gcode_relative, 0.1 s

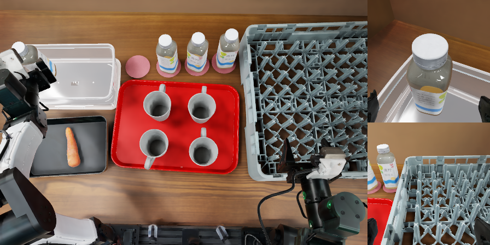R 252 -275 233, 96 1 -27, 1 -100 -1, 88. L 472 479 173, 81 40 -43, 44 -90 0, 89. Camera 145 5 880, 23 2 -97, 2 -100 -2

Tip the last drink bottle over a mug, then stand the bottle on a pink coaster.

T1 G91 G1 X0.0 Y0.0 Z0.0 A0.0 B0.0 C0.0 S88.4
T2 G91 G1 X8.9 Y4.3 Z-6.6 A0.0 B0.0 C0.0 S89.8
